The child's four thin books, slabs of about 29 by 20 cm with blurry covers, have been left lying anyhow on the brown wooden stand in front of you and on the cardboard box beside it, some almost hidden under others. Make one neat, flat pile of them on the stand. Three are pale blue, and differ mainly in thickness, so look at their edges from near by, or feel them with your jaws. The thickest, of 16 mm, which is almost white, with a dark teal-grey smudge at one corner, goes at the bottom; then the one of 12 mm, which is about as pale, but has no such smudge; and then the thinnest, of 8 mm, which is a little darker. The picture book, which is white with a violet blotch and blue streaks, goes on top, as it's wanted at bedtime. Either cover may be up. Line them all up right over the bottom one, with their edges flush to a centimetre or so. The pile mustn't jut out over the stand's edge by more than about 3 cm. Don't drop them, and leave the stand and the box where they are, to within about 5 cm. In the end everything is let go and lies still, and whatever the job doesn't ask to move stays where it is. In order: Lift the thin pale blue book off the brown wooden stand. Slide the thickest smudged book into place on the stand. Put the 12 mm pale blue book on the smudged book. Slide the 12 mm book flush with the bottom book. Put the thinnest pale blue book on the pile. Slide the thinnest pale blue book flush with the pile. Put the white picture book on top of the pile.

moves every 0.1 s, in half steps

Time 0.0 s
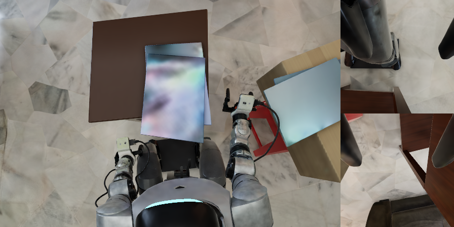C583 R557726297510542590599506487078e545672228 L449759242494591540598498518078e459673212

L490498498499504506500e498500498
L466494498500512520500e494500491
L431484500501528541500e485500481
L398468504505544564500e477498471
L385448518510558579500e472496463
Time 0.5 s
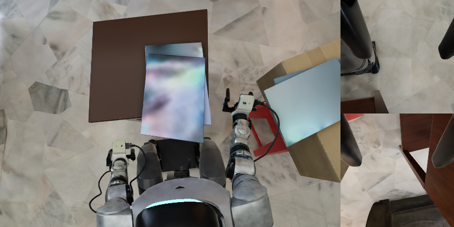C583 R557726297510542590599506487078e545672228 L436756239478589541597524502078e456673208

L394424546519572587500e469492458
L426406562527586590500e468488454
L469394570534596585500e466484449
L524390569542604574500e467480447
L579394557545608557500e467476447
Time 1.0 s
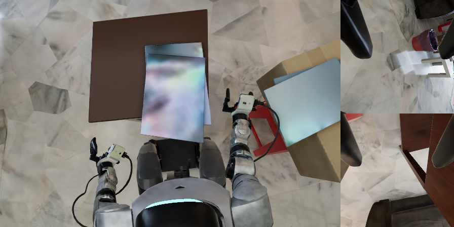C583 R557726297510542590599506487078e545672228 L424737248467557575550578462078e449670197

L620404531546606539500e468472452
L646414503543602522500e472470454
L652424478537592507500e476472461
L639434462531578495500e479474468
L611446459524560490500e484478477
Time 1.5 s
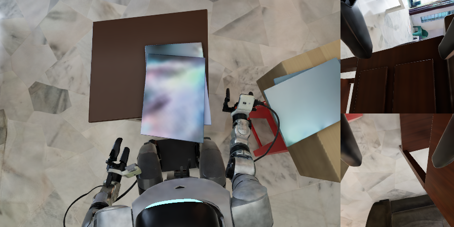C583 R557726297510542590599506487078e545672228 L451721246519531593512593466078e444664188

L575464469516538491500e490486486
L540480483507520493500e495492493
L516490493503508494500
L505494497
L503496496
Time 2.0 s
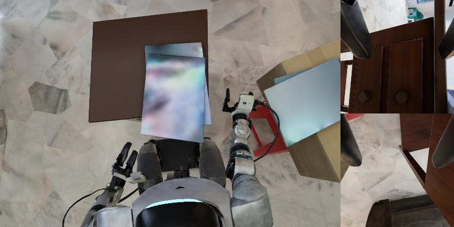C583 R557726297510542590599506487078e545672228 L458718244531526591512594469078e443663187

L500496498
L500496498
L502496498
hold
hold
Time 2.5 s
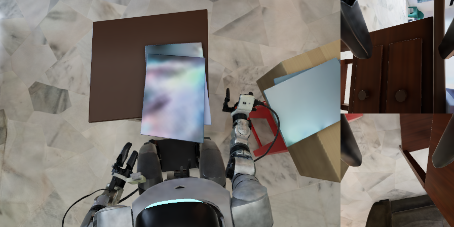C583 R557726297510542590599506487078e545672228 L458717243532526591512594469078e442663187

hold
hold
L508488510506510501500e495498505
L532456528524534502500e482496521
L558420539542562503500e466490541
L574402529552580503500e458484552
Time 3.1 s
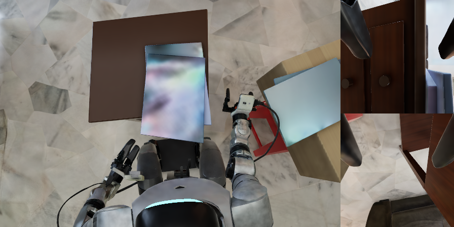C583 R557726297510542590599506487078e545672228 L464709248552512584504598483078e439662191

L574410507544580504500e461480548
L554438491530560503500e474484534
L530468491514532500500e489492516
L513488496506512499500
L504496503
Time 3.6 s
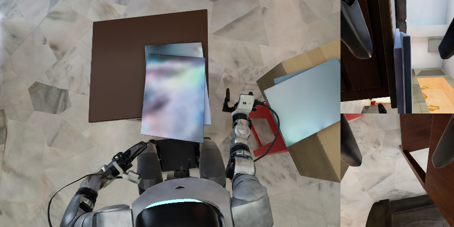C583 R557726297510542590599506487078e545672228 L472699247577501564500600498078e434659196

L499496506
L499496508
L499496508
L499498508
L499498504
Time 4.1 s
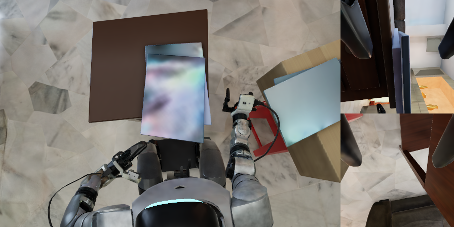C583 R557726297510542590599506487078e545672228 L472699247577500564500600500078e434659197

hold
hold
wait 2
L507502507e504504503
L528504525e510514510
L554502548e519524522
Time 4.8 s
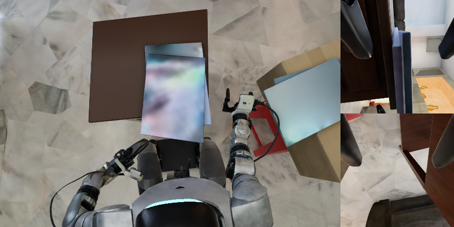C583 R557726297510542590599506487078e545672228 L475699250577501564499600500078e436660198

L572496562e525528529
L572492562e525528529
L555494542e520520522
L529496521e510510512
L511496508
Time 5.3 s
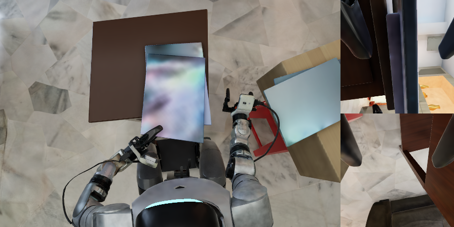C583 R557726297510542590599506487078e545672228 L486698260577501564499600500078e439665202

L506496503
L506496503
L504496503
L504496503
L504496501
hold
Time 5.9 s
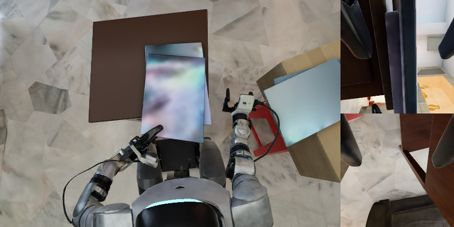C583 R557726297510542590599506487078e545672228 L486698260577501564499600500078e440665202

hold
hold
hold
L500500500500500500460
L500500500500500500460
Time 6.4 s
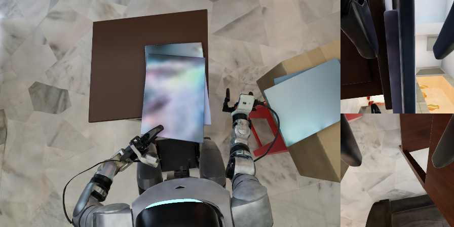C583 R557726297510542590599506487078e545672228 L486698260577501564499600500055e440665202

L500500500500500500460
L500500500500500500460
L500500500500500500467
L500500500500500500485
L500500500500500500489
